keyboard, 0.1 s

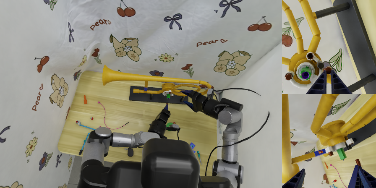R 257 1038 455, -58 52 63, 34 86 -38, 80. L 174 1149 438, 41 36 84, -35 91 -22, 9. Camera 1292, 1 91 41, 100 -1 0

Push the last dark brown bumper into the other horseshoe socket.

R> x1 L> d4 r2 w3 i2 e1 j1 x9
